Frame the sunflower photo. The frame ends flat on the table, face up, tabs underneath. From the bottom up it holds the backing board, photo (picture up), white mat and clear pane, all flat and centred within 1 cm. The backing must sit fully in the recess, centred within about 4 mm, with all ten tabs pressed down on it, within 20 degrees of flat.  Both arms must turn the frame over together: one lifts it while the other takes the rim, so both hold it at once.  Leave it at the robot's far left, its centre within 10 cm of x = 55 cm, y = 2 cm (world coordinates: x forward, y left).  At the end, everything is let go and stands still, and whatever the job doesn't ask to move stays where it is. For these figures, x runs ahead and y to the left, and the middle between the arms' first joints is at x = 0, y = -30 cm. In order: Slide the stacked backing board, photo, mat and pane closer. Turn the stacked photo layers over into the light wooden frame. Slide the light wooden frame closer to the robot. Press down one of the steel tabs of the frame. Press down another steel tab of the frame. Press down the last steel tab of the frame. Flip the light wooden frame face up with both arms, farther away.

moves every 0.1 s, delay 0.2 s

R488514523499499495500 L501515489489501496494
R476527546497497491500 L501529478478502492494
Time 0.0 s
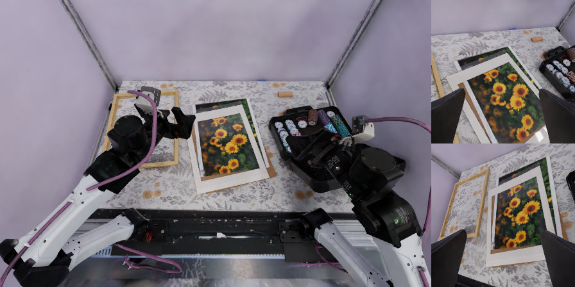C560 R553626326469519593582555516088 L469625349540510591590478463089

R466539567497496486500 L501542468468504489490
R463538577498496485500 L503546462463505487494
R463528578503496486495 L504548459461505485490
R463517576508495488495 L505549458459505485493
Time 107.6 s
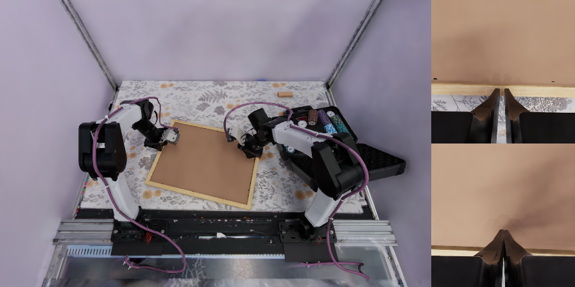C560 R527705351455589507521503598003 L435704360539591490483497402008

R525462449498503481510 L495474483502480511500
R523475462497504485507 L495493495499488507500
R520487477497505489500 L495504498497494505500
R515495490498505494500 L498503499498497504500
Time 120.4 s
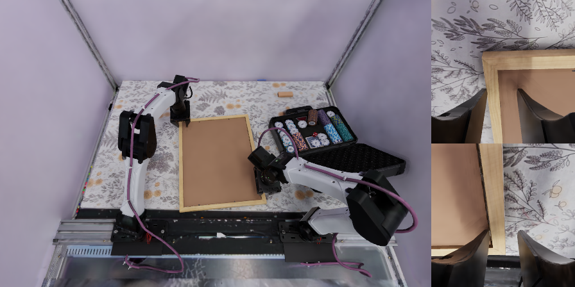C560 R542708314500598518600499507035 L454706395498597526600500507037

R500503501
R500503501
R499503501
R500503501
R500503501
R500503501
R499503501
R500503501
R500503501
R499484503 L499481499500501500500
R499465506502500500500 L499462498501502500500
R495464527503486502495 L497460496504518500488
R492467549506472504494 L494467490506534499488
R493483564506459504490 L492477482507547499480
R494495570506451503494 L494480484510554497488
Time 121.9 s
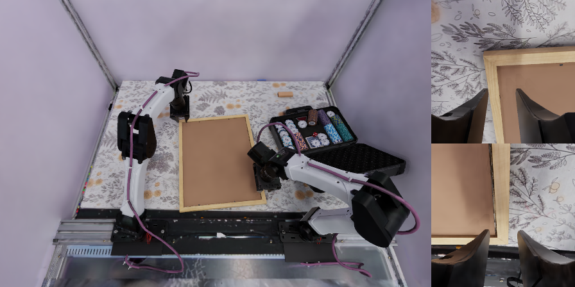C560 R539700319495598520599502515031 L454699396501596529600500496025

R490498575507446504490 L496485491511557495488
R486495579509443507494 L499491494510559495495
R484493582511442508490 L505499492507561495495
R484493581511442508494 L509505488504562496500
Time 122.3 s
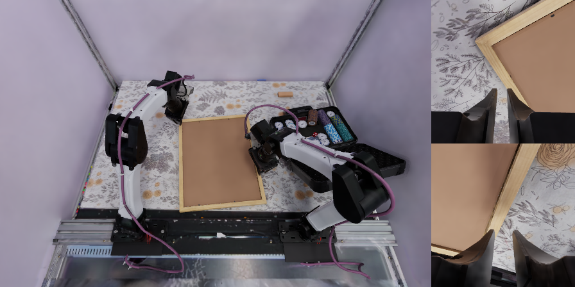C560 R538701339484598515584505554020 L452695391518594529586500449009

R485494578510442508491 L511508484502563496500
R486495574508442507495 L511513480499563497500
R489496570507443507494 L509521482498552497496
R490497565506443506500 L507529483497541497500
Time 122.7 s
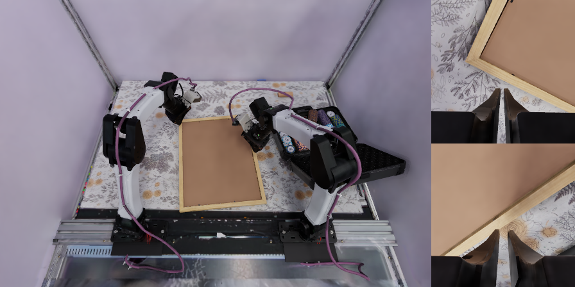C560 R533701365470595511546505589009 L455696389533593519544502410005

R493504548503452505493 L504524483496526497500
R496511531501461504500 L503516485496515497500
R500510506498475502500 L502511485495508497500
R501504495497485502500 L501510485494505497500
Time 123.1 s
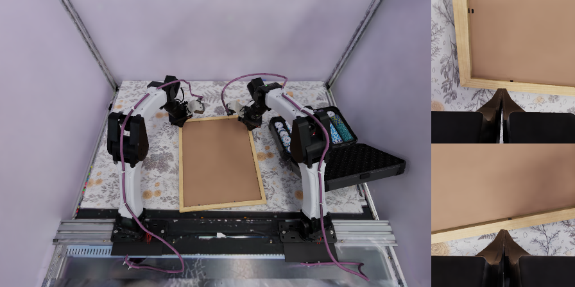C560 R529703387462592502502498600000 L456701389537592509514504401000

R501496494498492502500 L501510484493503497500
R500493498499495502500 L501510484493502497500
R501493500500497502500 L500510485493501498500
R501494501 L500507490495500499500
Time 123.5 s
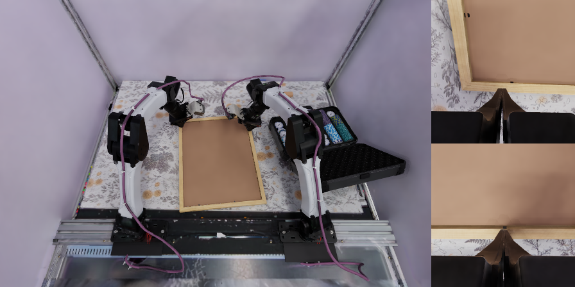C560 R529705385462592495490501599000 L456702388538592507510503401000

R501496500 L499503495
R501497500 L499502499
R500498501
R499498501
